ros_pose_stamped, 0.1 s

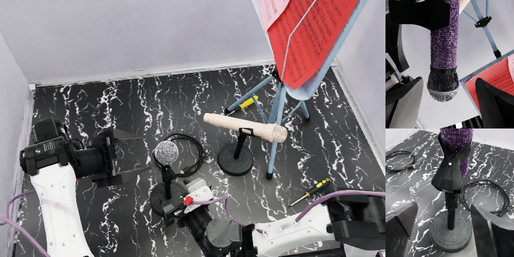R 198 129 192, 91 42 4, 41 -91 1, 64. L 246 199 299, 34 -79 -51, 88 8 47, 64. Camera -176 141 991, 56 -8 -82, -14 -99 1
right_pose: {position: {x: 0.1976, y: 0.1286, z: 0.1925}, orientation: {x: -0.677, y: -0.153, z: -0.704, w: 0.148}}
right_gripper: {position: 0.0645}
left_pose: {position: {x: 0.2465, y: 0.1989, z: 0.2992}, orientation: {x: 0.665, y: 0.559, z: -0.143, w: 0.475}}
left_gripper: {position: 0.0641}

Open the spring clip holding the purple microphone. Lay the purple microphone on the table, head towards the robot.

right_pose: {position: {x: 0.2286, y: 0.1418, z: 0.1916}, orientation: {x: -0.685, y: -0.108, z: -0.713, w: 0.104}}
right_gripper: {position: 0.0599}
left_pose: {position: {x: 0.2537, y: 0.1640, z: 0.2840}, orientation: {x: 0.715, y: 0.500, z: -0.172, w: 0.457}}
left_gripper: {position: 0.0596}
